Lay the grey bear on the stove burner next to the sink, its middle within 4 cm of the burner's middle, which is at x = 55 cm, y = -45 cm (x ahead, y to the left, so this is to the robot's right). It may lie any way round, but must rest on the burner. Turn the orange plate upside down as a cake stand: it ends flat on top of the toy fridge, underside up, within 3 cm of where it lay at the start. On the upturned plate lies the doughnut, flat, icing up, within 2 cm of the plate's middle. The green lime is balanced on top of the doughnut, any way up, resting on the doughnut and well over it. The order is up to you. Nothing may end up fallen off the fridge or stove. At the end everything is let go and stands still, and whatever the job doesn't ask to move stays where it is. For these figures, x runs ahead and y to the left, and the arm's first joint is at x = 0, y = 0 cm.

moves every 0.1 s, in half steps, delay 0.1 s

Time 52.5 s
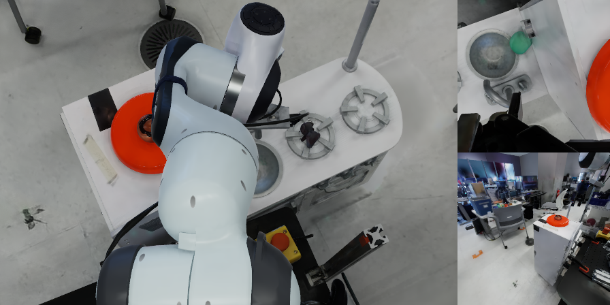C572 R501805368480597490403479492088e494682273

R549558515484524508500
R538574515482526509500
R527564515486520508500
R521578515484522508500
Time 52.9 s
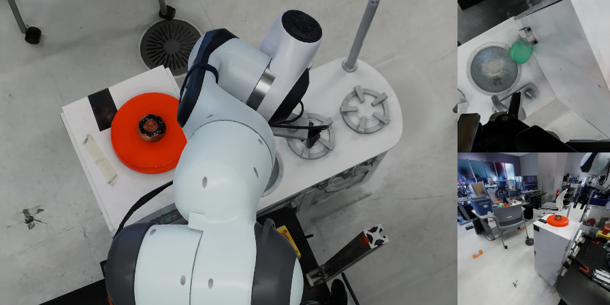C572 R508812368472595488404473507088e495686279

R510586515482524509500
R504586516483524511500
R504596516483526511500
R502602516483528511500
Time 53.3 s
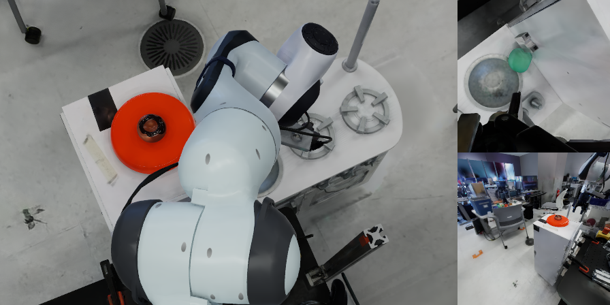C572 R509823368465593487408468520088e495692287

R500600515483528511500
R500604515481530512500
R498606516479530512500
R497602514479530512500
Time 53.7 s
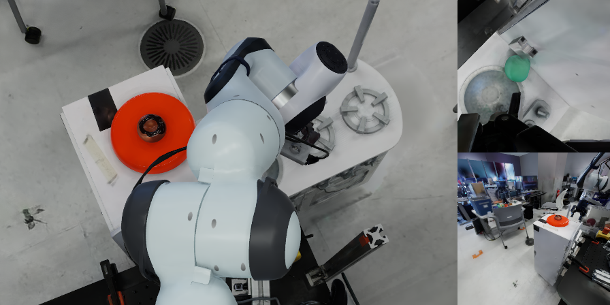C572 R508836368456589487414463535088e497700295

R497606514479532512500
R497608514479532512500
R497606514479532512500
R496608512480532514500
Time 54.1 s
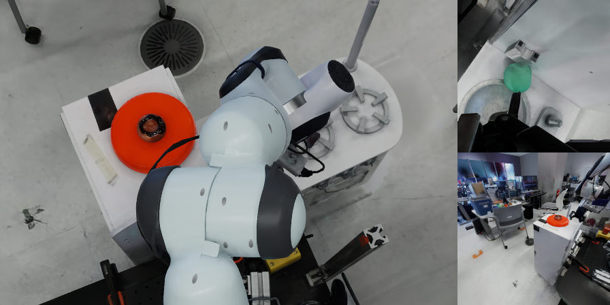C572 R508852368448584489425460552088e500710303

R496610512480532514500
R496608512480530514500
R494610511480530514500
R494612511480530514500
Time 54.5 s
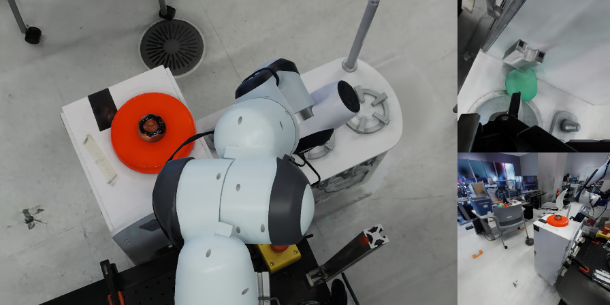C572 R507863368441580492435459564088e504720308

R494610511480528514500
R493612509484522513500
R492616507485518510500
R490612506488514507500
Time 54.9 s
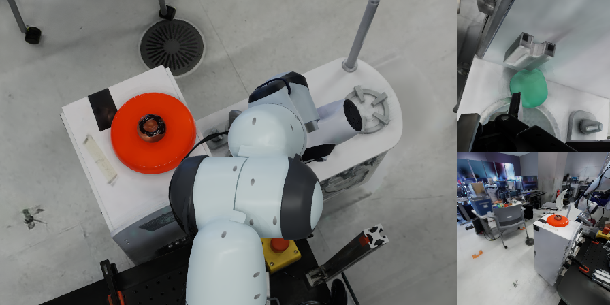C572 R507877368436576495446459573088e508731312

R490590506490510506500
R492582507491508504500
R495574509492506501500
R494568507494504500500
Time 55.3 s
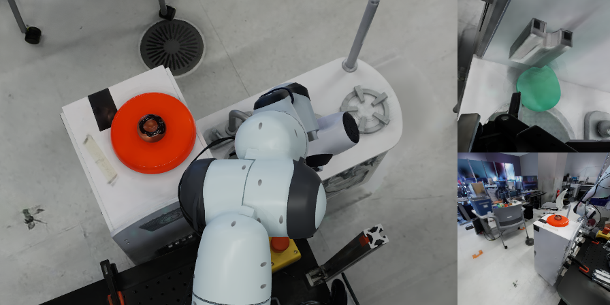C572 R505887368434575496449459576088e510740314

R495566504494502500500
R497560503493502498500
R499556503493502498500
R499552503495504498500
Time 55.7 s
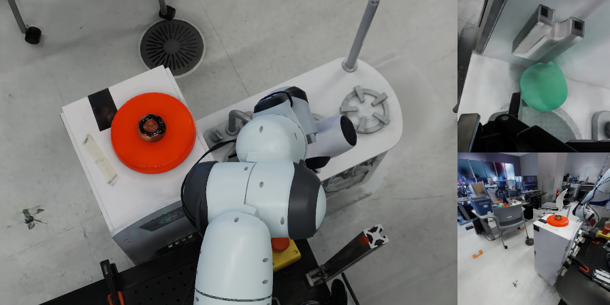C572 R505892369433574495449459576088e511745314

R498548501495504498500
R498548501495504498500
R497548499495502498500
R497542499495502498500
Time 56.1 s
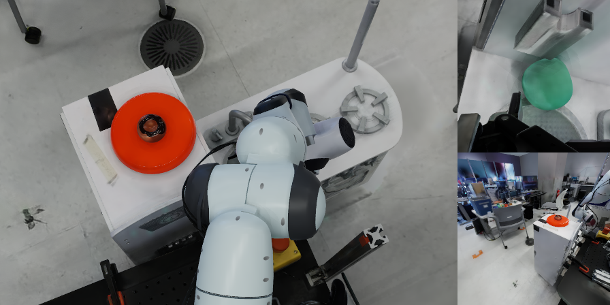C572 R505895369433574495449459576088e511748315

R499538498495502498500
R500532500495504498500
R500528500495504498500
R499528498494504500500
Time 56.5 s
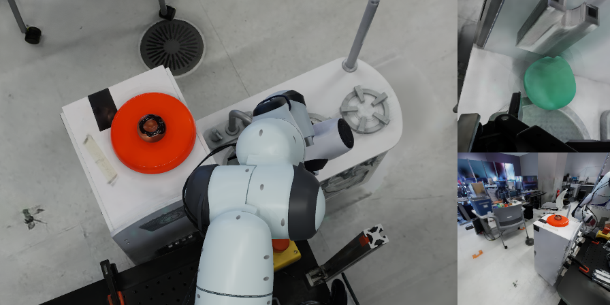C572 R504896369433574495449459576088e511750315

R499526498494502500500
R499526496
R500518496
R501510497
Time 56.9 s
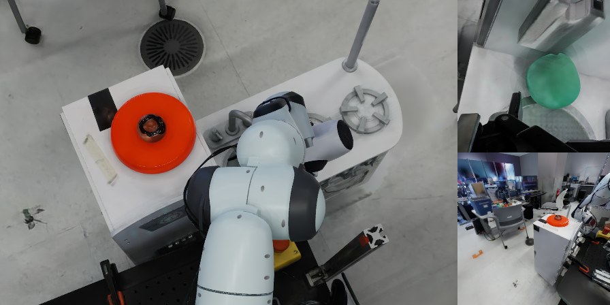C572 R504900369433574495451461578088e512752315

hold
R502494499
R501492497
R500492496
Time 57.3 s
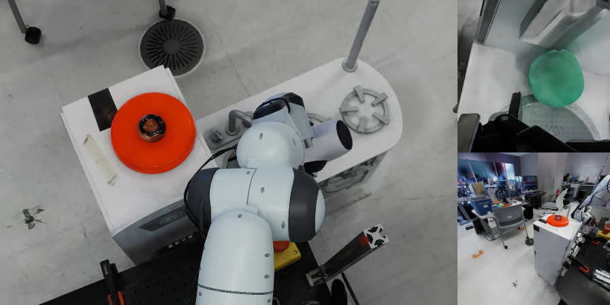C572 R505901369434575495451461578088e512754315

R498494494
R498494494
R498494494
R499494496
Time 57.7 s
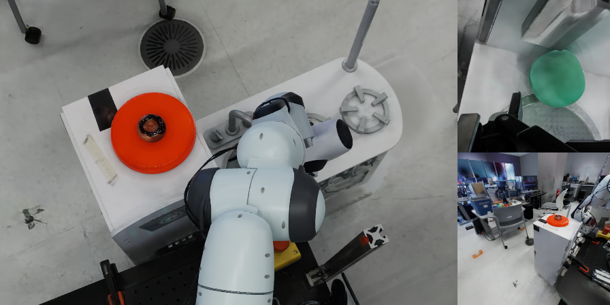C572 R505901369434574494450461578088e512754315

R499494498
R499494498
R499494498
R499496498
R499496498
R499496498
R499498496
R499498496
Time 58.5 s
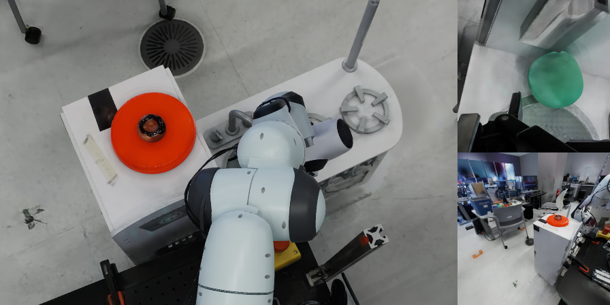C572 R504900369433574494450461578088e512753315

R500498496
hold
hold
hold
hold
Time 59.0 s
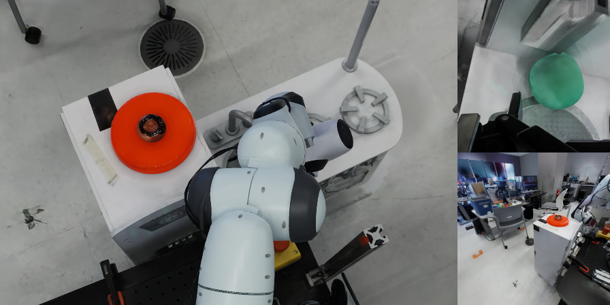C572 R504900369433574494450461578088e512753315

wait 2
R488530498
R475558497
R477558496
R472572500
R469578508
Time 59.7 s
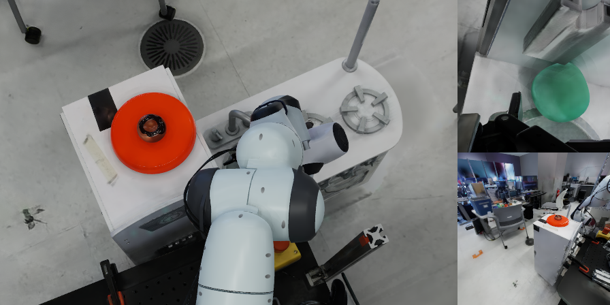C572 R500903366432573492451462578088e511756315

R463582515504502494500
R459586516504502494500
R471570518504502494500
R485554521505504496500
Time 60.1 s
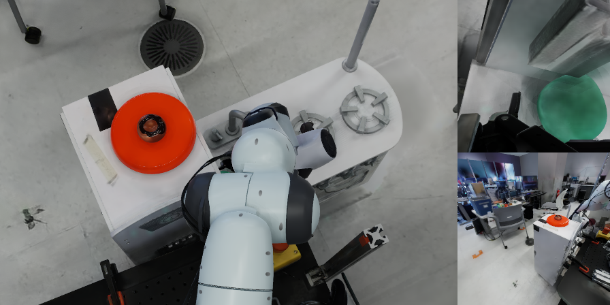C572 R494911365432573491449462578088e510760315

R496538523505504496493
R503530525505506496493
R505526524505506496491
R504528520505506496500
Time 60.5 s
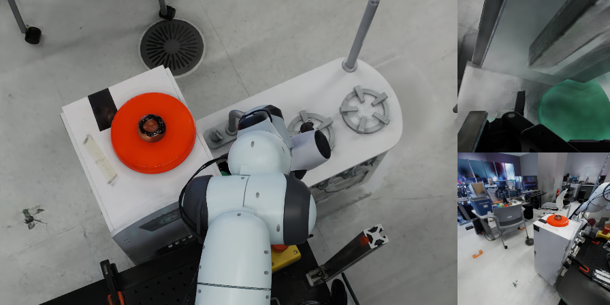C572 R494912366433574492449462577081e509763314

R503526514503504497492
R501520508
R500512506501500497460
R500504504499500498460
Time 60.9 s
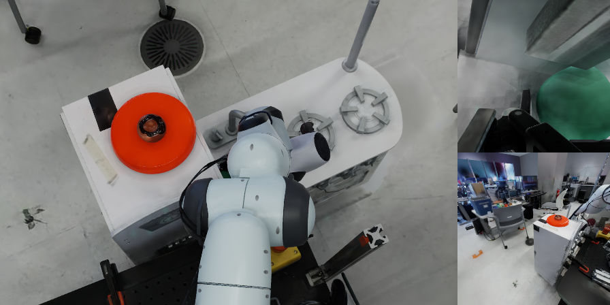C572 R494916367433574495451461578070e509766314

R501498502500500500460
R502496499500498500460e506494500
R502498493498498501460
R501498491498498501460
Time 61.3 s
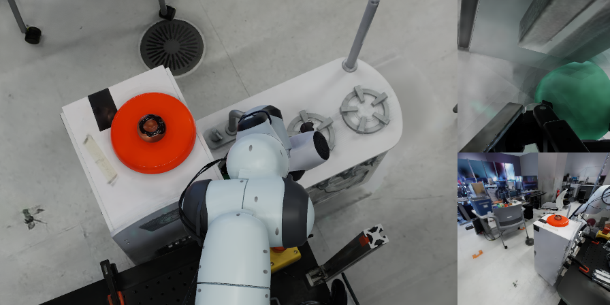C572 R494916369434575495451461578041e509766314

R501498491498498501460
R501498491498498501460
R519466495498498501460
R540432497
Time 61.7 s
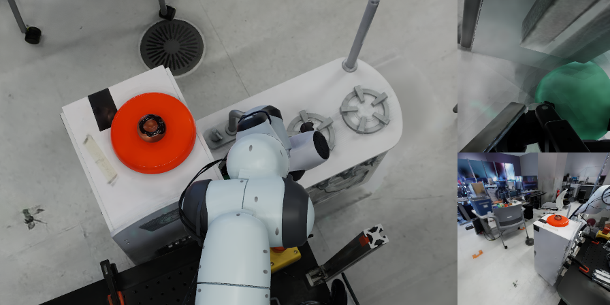C572 R495916368434575494450462578040e510765314

R550392502
R556358501
R549330498
R527362492
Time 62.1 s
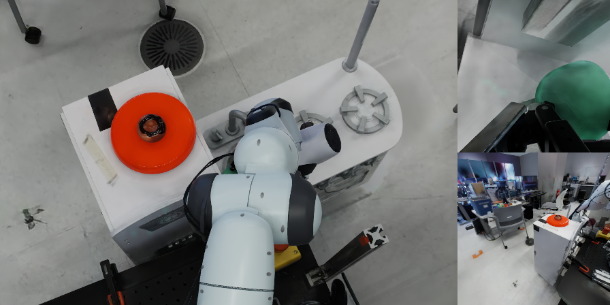C572 R503904371435576495449462577040e512757314

R518358486
R505398481
R499428477
R496454478
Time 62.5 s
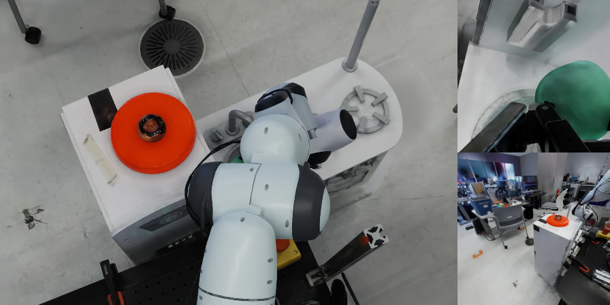C572 R506890371435576495450461577039e513745314

R494470479
R493476483
R493474488
R495474493
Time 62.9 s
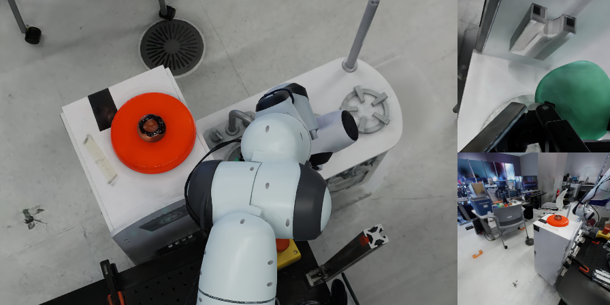C572 R506888369434575494450462578039e513742314

R499480496
R499488498
hold
hold
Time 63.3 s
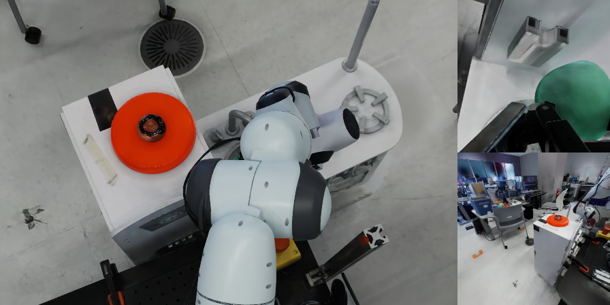C572 R506885369433574494450462578039e512740313

R500506500
R503506501
R503506503
R503506503
R501504504
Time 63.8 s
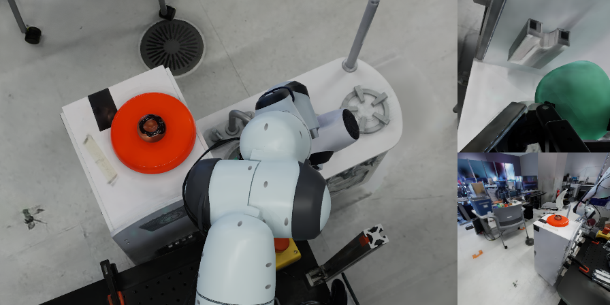C572 R506885369434574494450462578039e512740313

R501504504
R501504504
R501504504
R501504504
R501504504
R501504504
R501504504
R500504504
R500504504
R500502504
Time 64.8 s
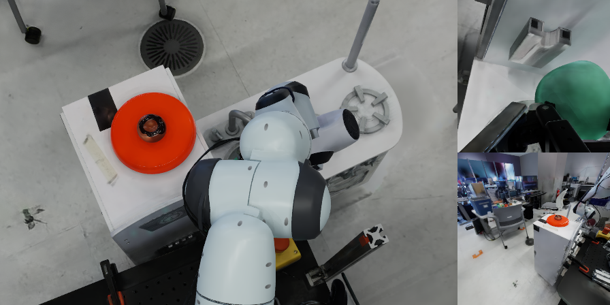C572 R506886369434575494450462578039e512740313

hold
hold
hold
hold
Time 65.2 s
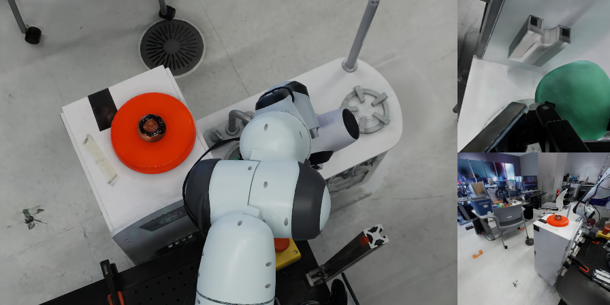C572 R506886369434575494450462577039e512738313

hold
R500454500
R500406500
R500362500
R499328492
R495360481
R491358471495502498490
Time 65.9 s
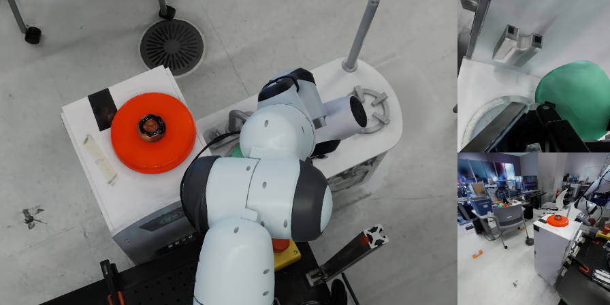C572 R507869373433574496450459576039e511729311

R489358466493504498490
R489346466493502498490
R489332468493502498490
R490324469495504498490
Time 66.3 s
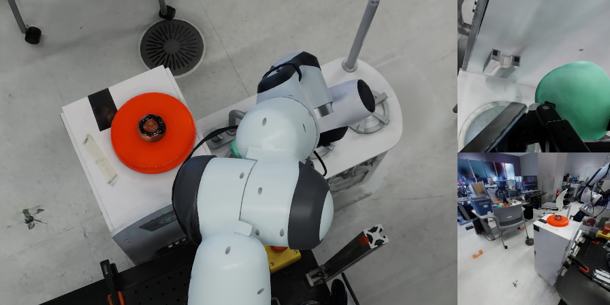C572 R508847373433574495449460576039e509713304

R489322468495504498490
R487324466495504498490
R487328466496504500490
R479340468495504498490
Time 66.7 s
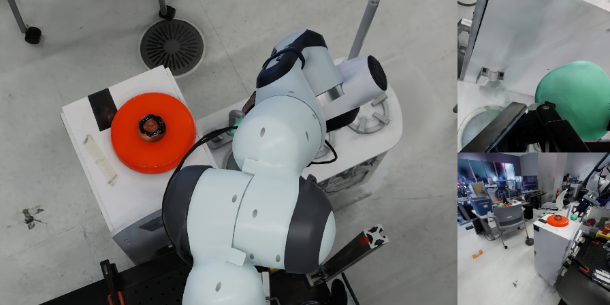C572 R508825373433575495449460576039e507701295

R470352469495504498490
R452374470494504496490
R437392471493504494490
R420418471493504492490
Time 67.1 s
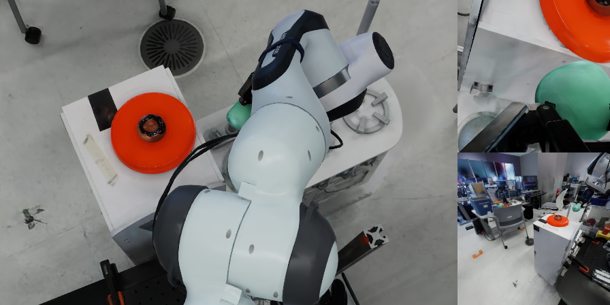C572 R504806373434575495449460577039e505691286

R410436473492504490490
R428458475494504490490
R425476480495506487490
R422488481495508487490
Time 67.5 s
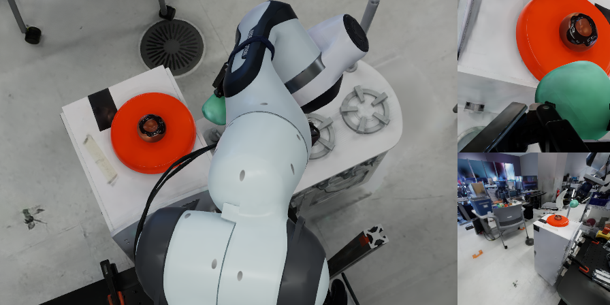C572 R492798372436577493448464578039e502686280

R416494484495508487490
R408496485495506487490
R406498485497506486490
R404500486496506484490
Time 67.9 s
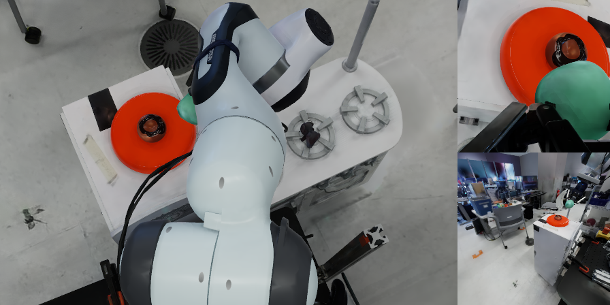C572 R478798373440579491447469579039e498684277

R431500484497506488490
R431502484497508488490
R432504486497508488490
R430506487497508488490
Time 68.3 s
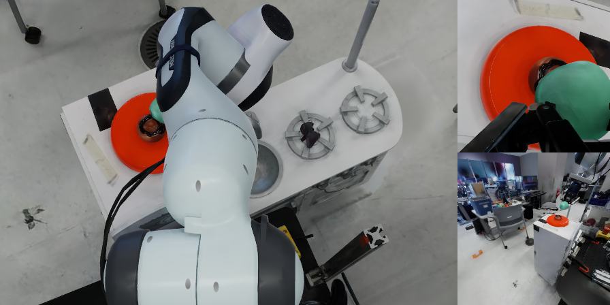C572 R467799373443582490447472580039e494684276

R445504487500506489490
R464516486500506489490
R484528487499506492490
R493534488500506494490
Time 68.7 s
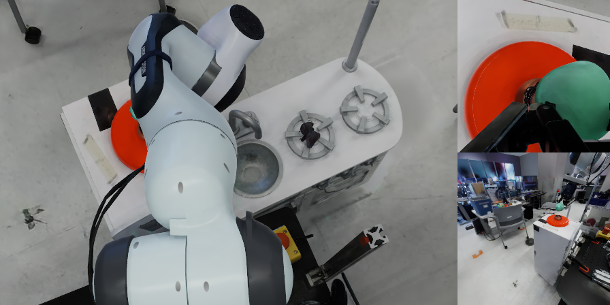C572 R459801372445583490447475581039e492684276

R496538491500504494490
R493534494500504496490
R491530495
R492524497
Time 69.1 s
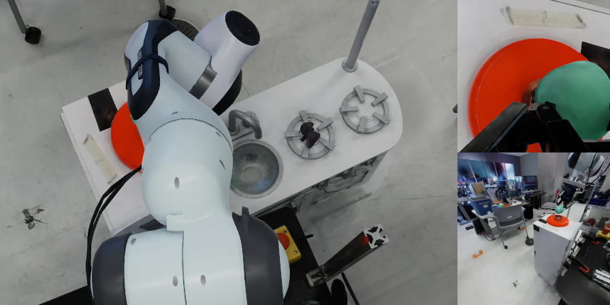C572 R459805371447584489447476581039e491685278

R492522497
R493522498
R493522498
R493516498
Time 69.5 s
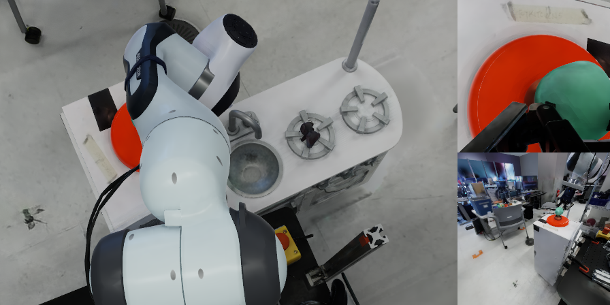C572 R459808371447584489447477582038e490686279

R493510498
R493506498
R493502498
R494502496
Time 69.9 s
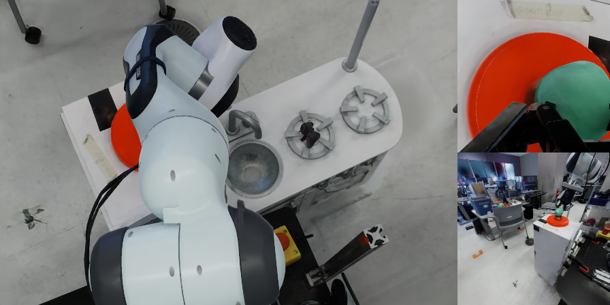C572 R458810372447584490447477582038e490686279

R496500495
R500496494
R500494496
R500494496
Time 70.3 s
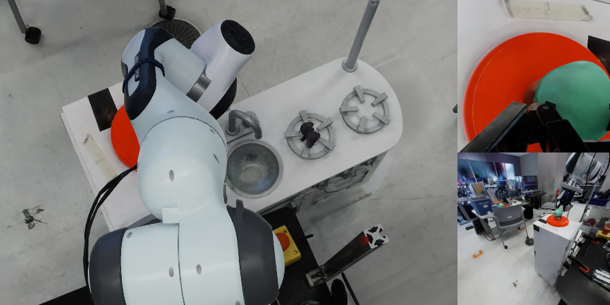C572 R458810371447585491448476582038e490686279

R500494496
R501496497
hold
hold
